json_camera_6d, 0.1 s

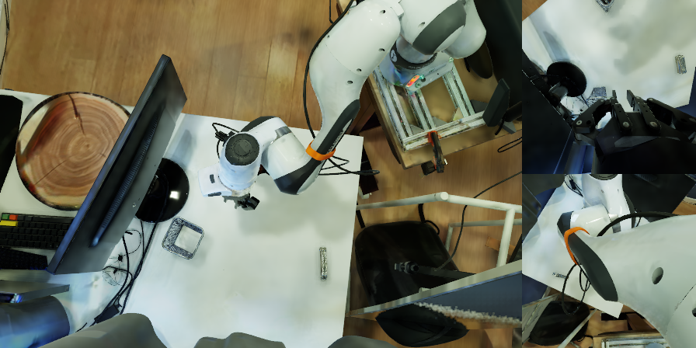R -76 72 1305, -12 35 93, 85 52 -9, 29. Camera 1529, 0 -18 -98
{"arm": {"position": [-0.076, 0.072, 1.305], "rotation": [0.515, -0.778, 0.361, 0.850, 0.519, -0.093], "gripper": 0.029}}

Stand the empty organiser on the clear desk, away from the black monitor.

{"arm": {"position": [-0.111, 0.104, 1.315], "rotation": [0.446, -0.805, 0.391, 0.881, 0.471, -0.035], "gripper": 0.030}}
